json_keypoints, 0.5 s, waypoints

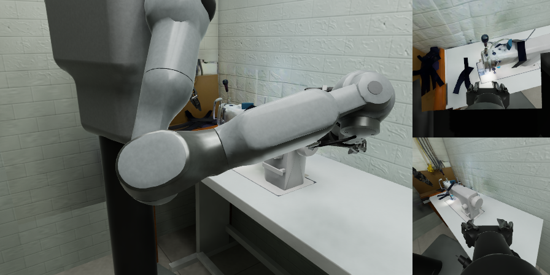R 292 -446 207, 74 33 -59, 40 -92 -1, 89. L 472 143 210, 38 -25 -89, -55 -83 0, 50. Camera -482 -644 483, 75 58 -31, 61 -79 0
{"right": {"points": [203.7, -485.5, 277.7, 270.7, -395.9, 207.8, 314.0, -496.3, 206.2]}, "left": {"points": [426.1, 172.4, 317.4, 452.2, 113.3, 210.3, 490.9, 172.1, 210.5]}}

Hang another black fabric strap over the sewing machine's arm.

{"left": {"points": [555.0, 231.3, 184.2, 568.5, 183.8, 69.2, 602.1, 246.2, 69.2]}}
